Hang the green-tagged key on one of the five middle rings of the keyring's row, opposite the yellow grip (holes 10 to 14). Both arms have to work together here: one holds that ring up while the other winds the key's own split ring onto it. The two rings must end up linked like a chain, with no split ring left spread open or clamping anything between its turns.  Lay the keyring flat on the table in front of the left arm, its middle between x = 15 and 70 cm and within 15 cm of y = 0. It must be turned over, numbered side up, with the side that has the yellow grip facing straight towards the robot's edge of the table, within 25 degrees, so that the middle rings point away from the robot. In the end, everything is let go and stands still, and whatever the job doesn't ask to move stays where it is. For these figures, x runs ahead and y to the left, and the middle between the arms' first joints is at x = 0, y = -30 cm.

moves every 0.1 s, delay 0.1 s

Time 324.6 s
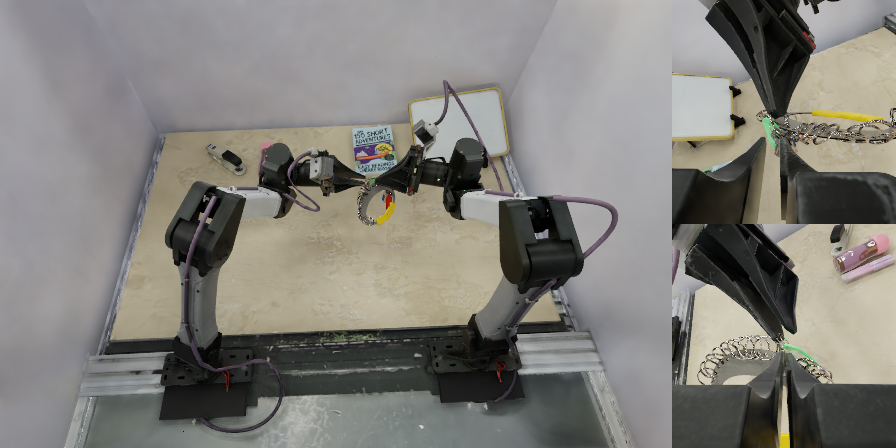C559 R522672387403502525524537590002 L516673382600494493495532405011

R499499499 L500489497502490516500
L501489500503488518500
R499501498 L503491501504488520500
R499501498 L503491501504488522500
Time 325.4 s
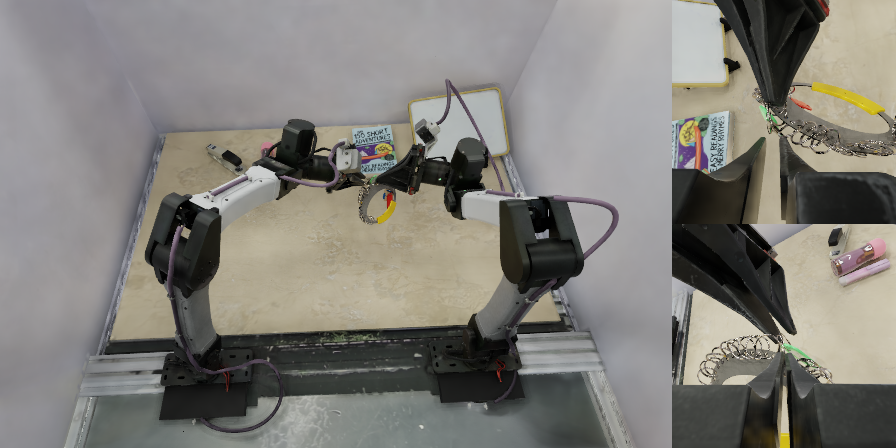C559 R523672387403501525524535591002 L516674383594534510501527404011

R498501498 L500488496504489524500
R499501499 L499490498504489524500
L501492500504489522500
L503497503504490522500
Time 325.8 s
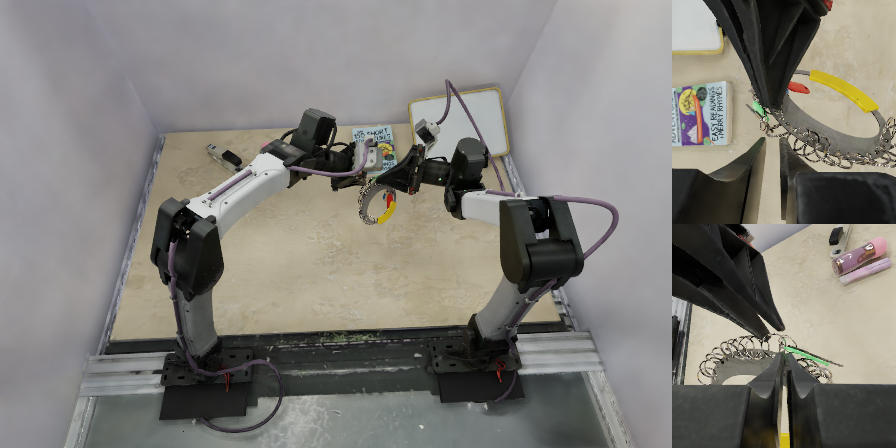C559 R522672387403502525524536590002 L517669381582554519503529404011

L501507504502490522500
L494517506499489523500
L490519507499488522500
L489516506499489520500
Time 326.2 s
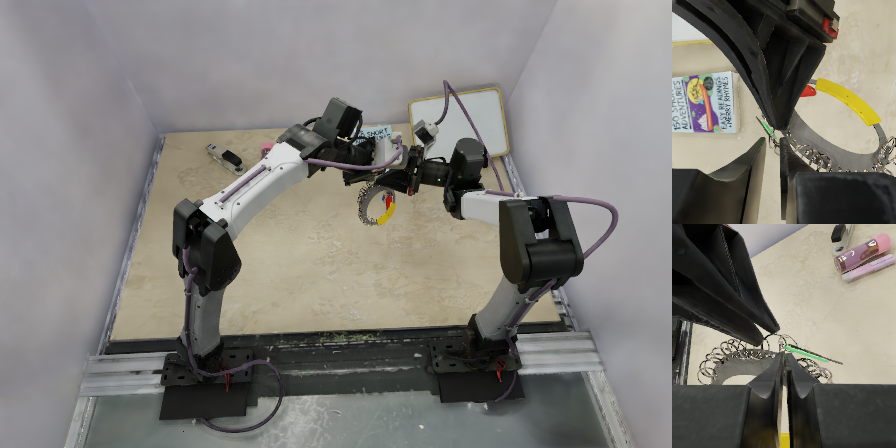C559 R522672386403502524523537590002 L520668381570567523503530405011

L490511505500492514500
L492507504501494509500
L492506504501495506500
L494504505501496504500
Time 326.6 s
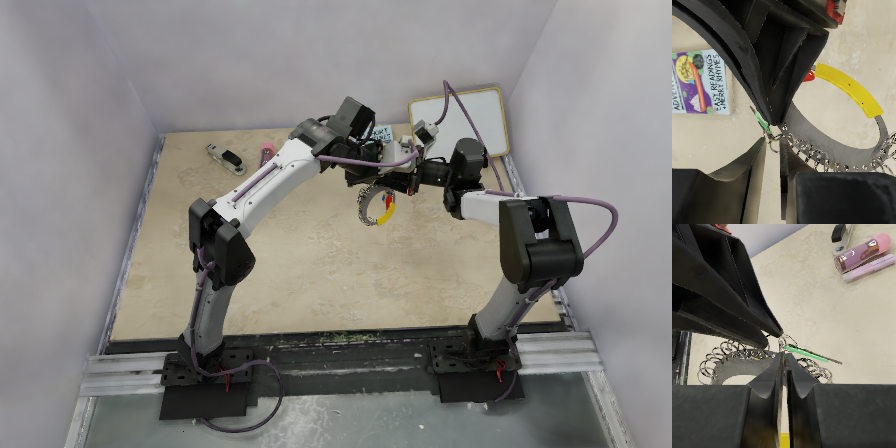C559 R522672386403502524523537590002 L519670381563574525503529404011

L494504506501496503500
L495504507501496503500
L498502507502497501500
L500501505
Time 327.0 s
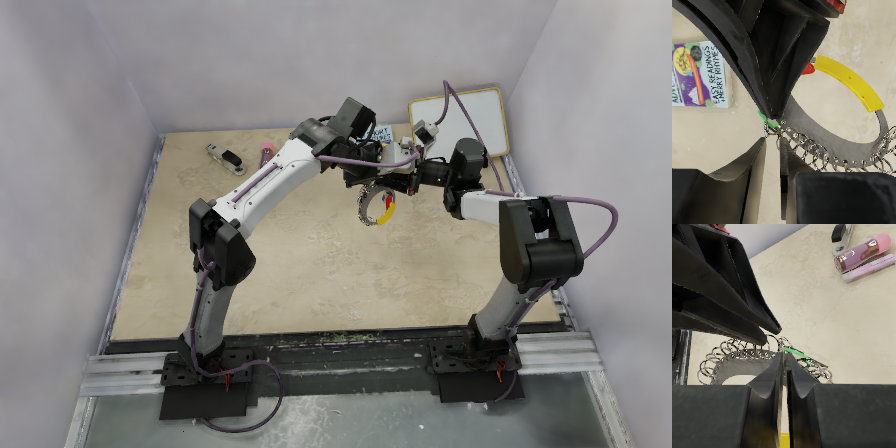C559 R522672386403502524523537590002 L517671381560576526504530405011

L501499504
L501498503
L501499502
L502499501
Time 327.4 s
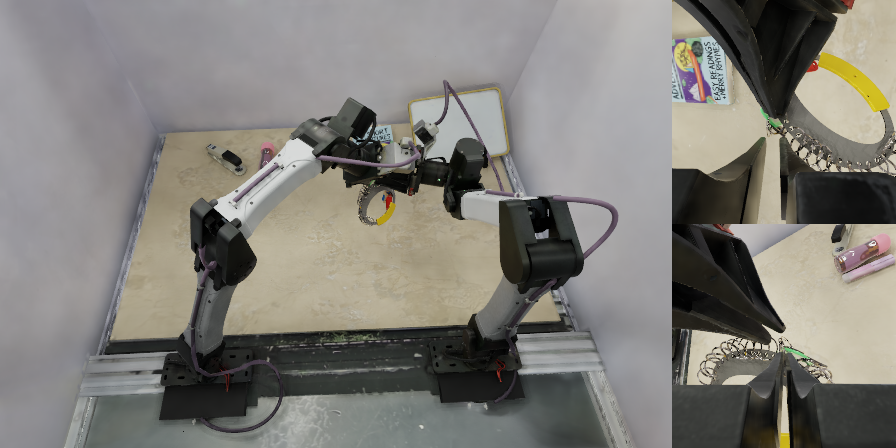C559 R522672386403502524523536590002 L517671382559576527505530405011

hold
hold
hold
hold
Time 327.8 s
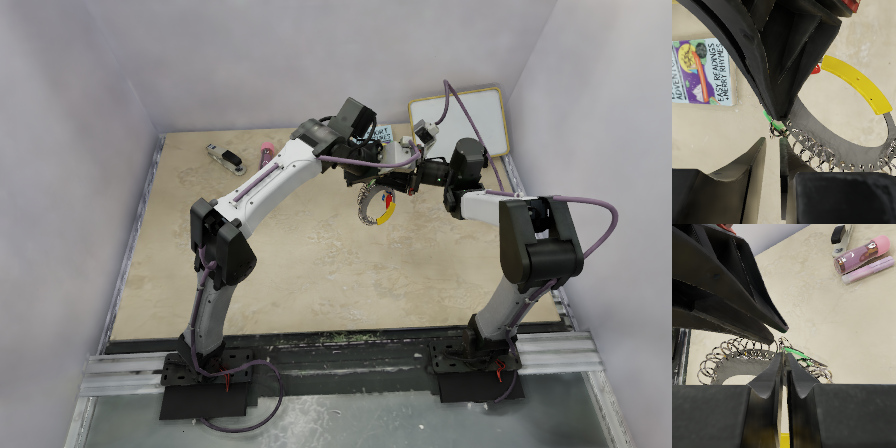C559 R522672386403502524523536590002 L517671382560575528505531405011

hold
L500498498
L499498498
L499498498
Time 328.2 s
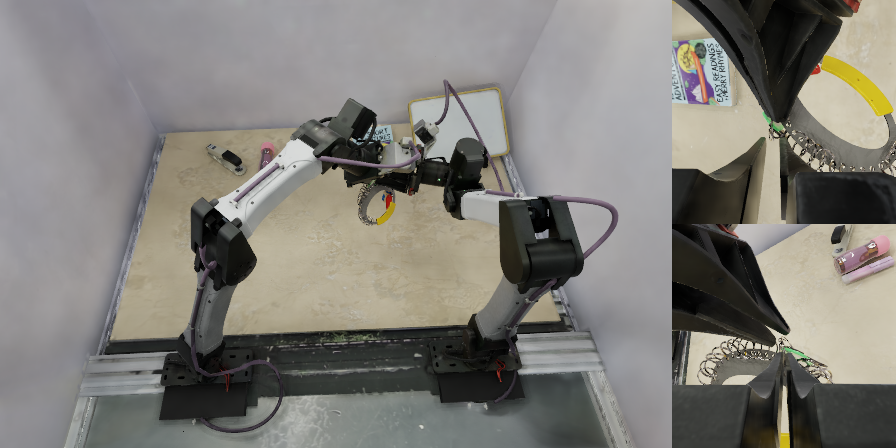C559 R522672386403502524523536590002 L518672382560575528505531405011

L499498498
L499498498
L499498498
L499498498
L499498498
L499498498
L498498499
L498498499
L498498499
L499498498499500500495
L499498499500500500495
L498498500500500500495
L499498499500500500495
L499498499500500500495
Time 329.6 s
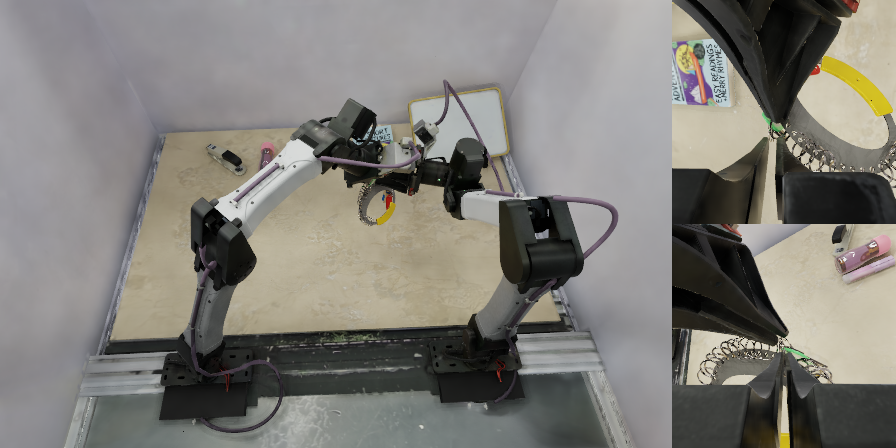C559 R522672386403502524523536590002 L517671382560575527505530405003

hold
hold
hold
hold
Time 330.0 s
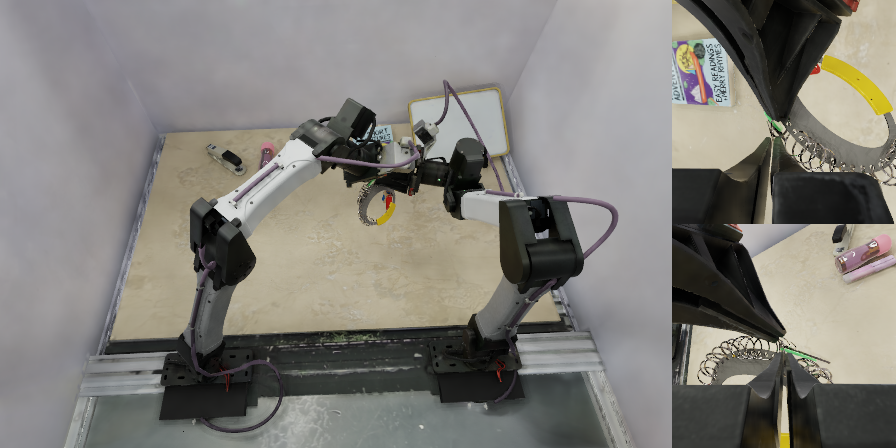C559 R522672386403502524523536590002 L517671382560575527505530405002

L499499500500500501507
hold
hold
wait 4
L502499502
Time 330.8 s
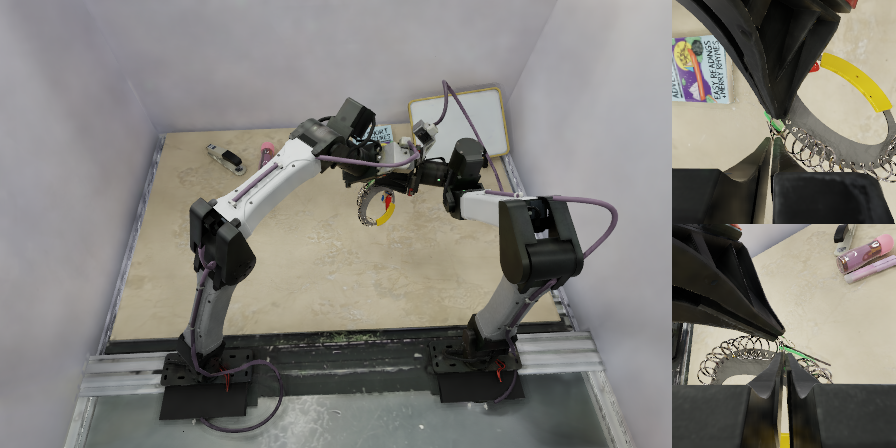C559 R521672386403502523522536591002 L516671382559576527505530405002

L503499502
L503500502
L503501502
L503501502
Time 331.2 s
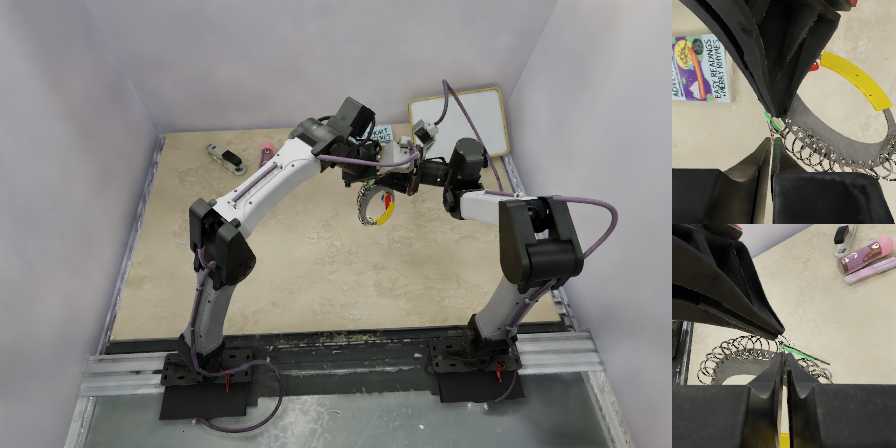C559 R521672386403502523522536591002 L516671382559576527505530405002

L503501502
L503501502
L502501503
L502501503
L502501502
L503500502
L503501502
L502500502
L502501502
L502501502
L502500501
hold
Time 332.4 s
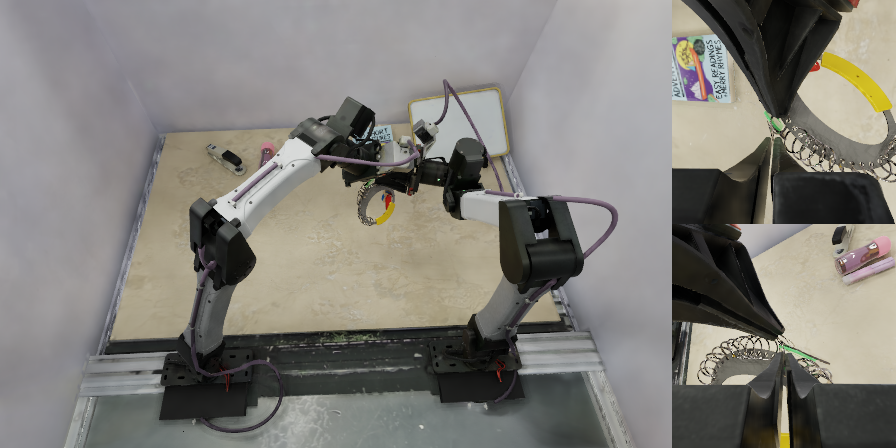C559 R522672386403502524523536590002 L516671382559576528506530405002

hold
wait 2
L500500500500501497500
L500500500501503495500
L499500500501504492500
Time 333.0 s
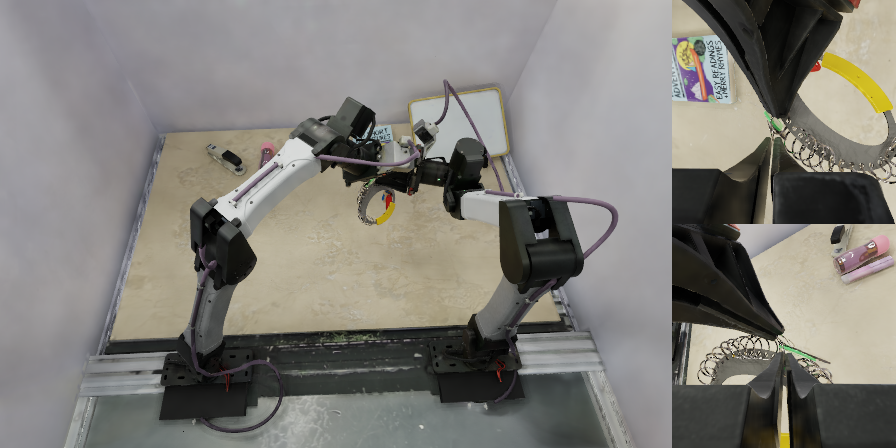C559 R522672387403502526525537590002 L517671383560575528506531405002

R498499497 L498499497501506491500
R496497495502497501499 L495497495501507490500
R496496496503497501499 L495496494501508489500
R497497496503497501499 L495496494501509489500
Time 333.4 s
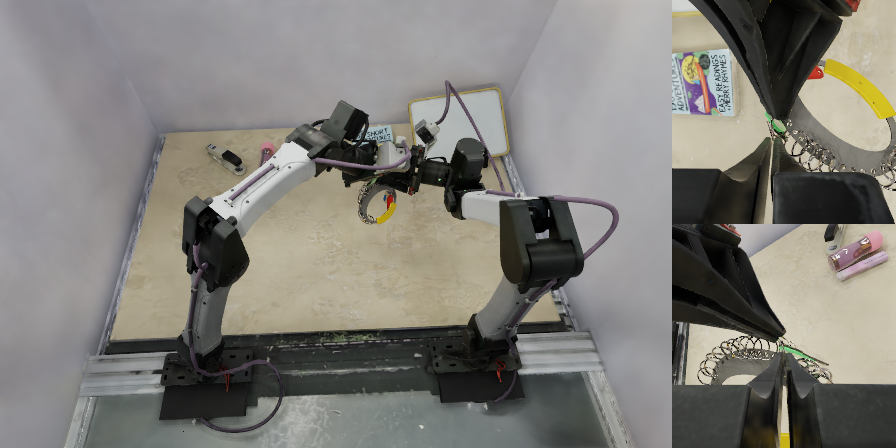C559 R523673388404503527526538589002 L518672384568568526504532405002

R498497496502498500499 L495497494501509489500
R498499496 L495499493501509489500
R498500496 L495500493501509489500
R498501496 L495500493501509489500
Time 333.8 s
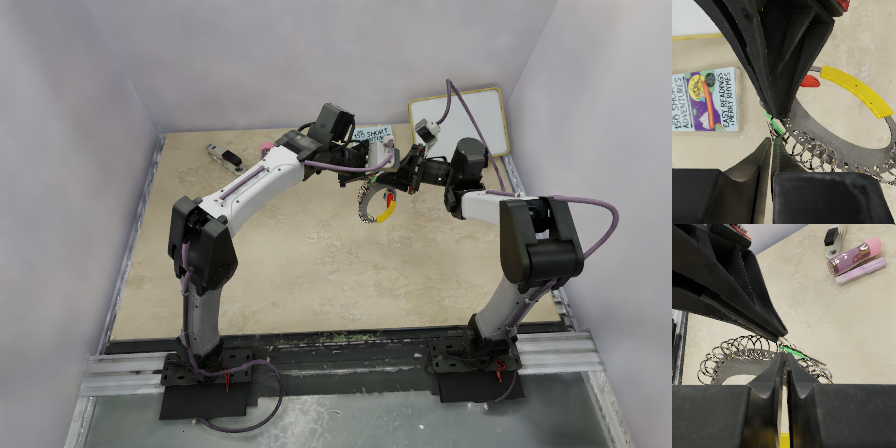C559 R523672388404502527526535590002 L518671384577559522502533406002

R498501497 L495500494500509489500
R498501497 L495500494501509489500
R498501497 L495500494501509489500
R498501497 L495500494501508489500
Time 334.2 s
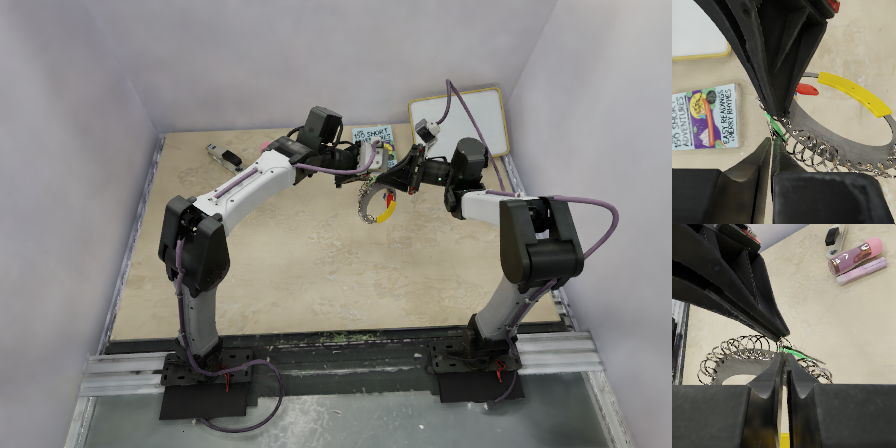C559 R523672388404502527525535590002 L518672384585550516498533406002

R499501498 L495500494501508490500
R499500498 L495499494501508491500
R499500498 L495499494502507491500
R499500498 L495499494502505494500
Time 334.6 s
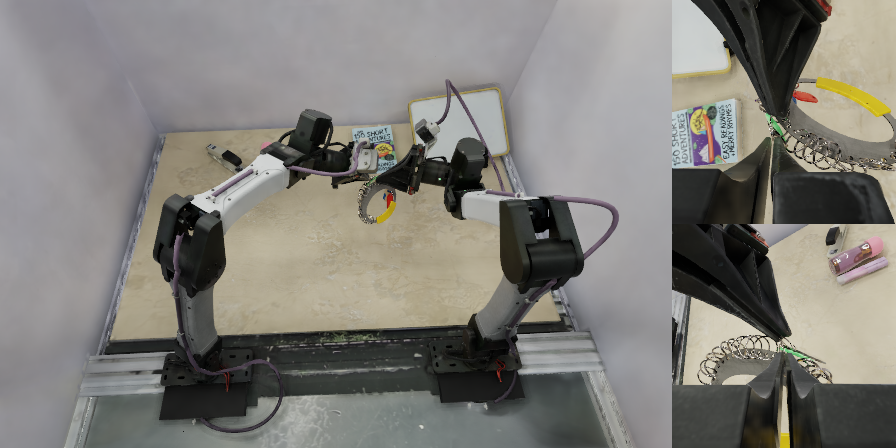C559 R523672387404502526525536590002 L518672384590542511496533406002

R499500498 L496499494502503496500
L496498495
L496498495
L496498495
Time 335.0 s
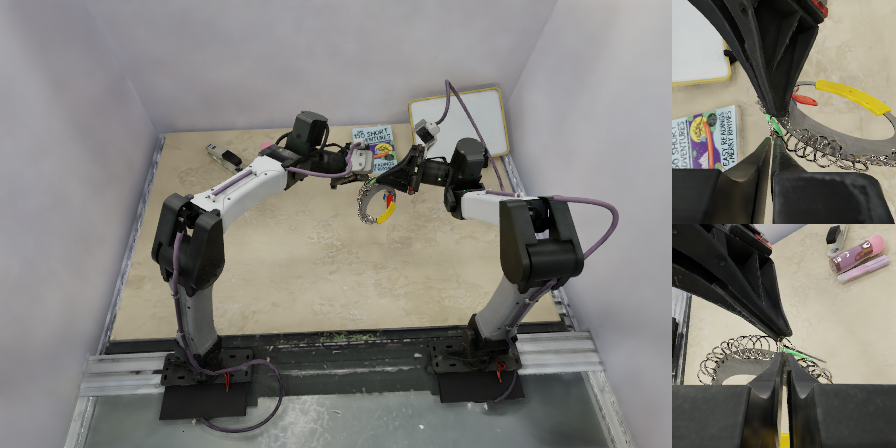C559 R523672387404502526525536590002 L518672383592539509495534406002

L496498495
L497499496
L498500497
R502502502 L499501498
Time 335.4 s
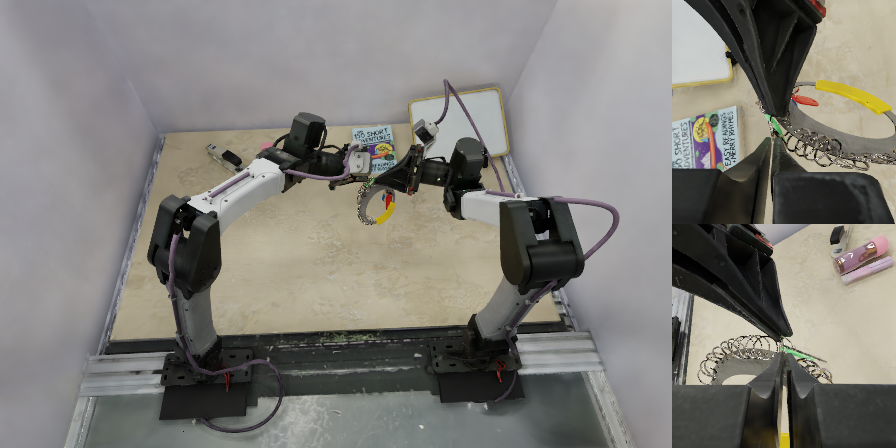C559 R522672386403502525524536590002 L517671382592538509495536407002

R502502502
R502502502
R502502502
R502502502
R502502502
R502501502
R502501502
R502501502
R501501502
R501501502
R501501502
R501501502
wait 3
L499500500499501498500
L499500500499502496500
L499501500499504493500
L500500500499504491500
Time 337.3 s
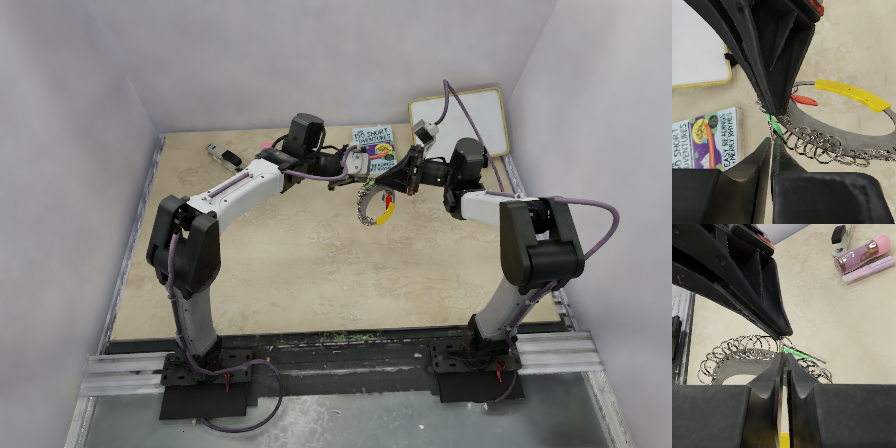C559 R522672386403502524524536590002 L517671382593536508494536407002

L501500500498504489500
L501500500497504489500
L501499500497505488500
L501498501497505488500
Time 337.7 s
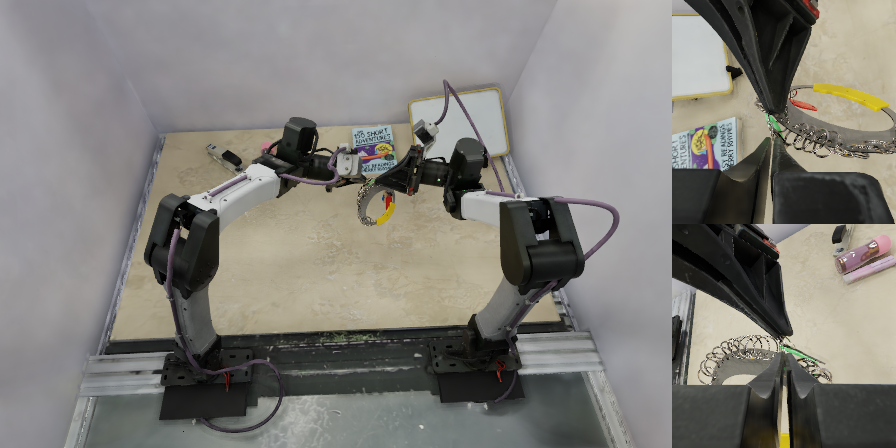C559 R522672386403502524523536590002 L516672382596528504494536407002

L502498501498506487500
L503499501498506486500
L504501502498506486500
L504503502498507486500
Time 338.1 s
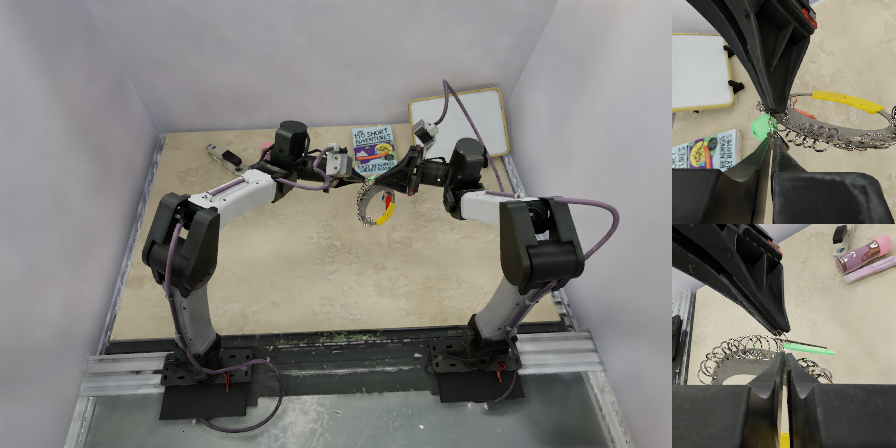C559 R521672386403502524523536591002 L515670381599516500495535407002

R501501502 L505503503498507486500
R501501501 L505503502499507486500
L504504502499507487500
L503504502499506487500
